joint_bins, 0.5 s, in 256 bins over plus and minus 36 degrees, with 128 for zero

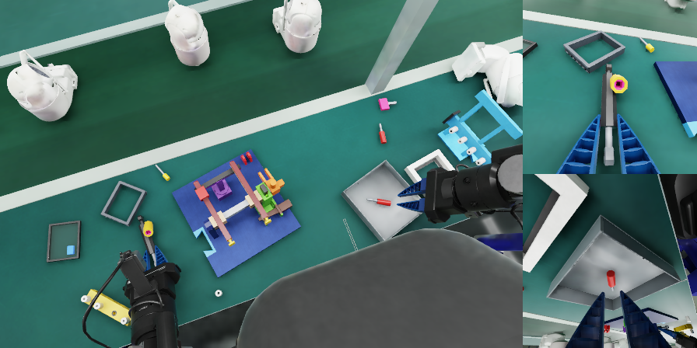R joints 11 -35 -28 -98 -68 87 11, 246 -368 59, 26 42 -87, -85 53 0, 19. L joints 26 15 -17 -108 -28 18 41, 327 235 14, 84 2 -54, 10 -99 13, 20. Camera 144 23 878, 31 -11 -94, -33 -95 0

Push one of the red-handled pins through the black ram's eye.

128 128 128 128 128 128 128 47 131 136 124 110 133 141 129 0
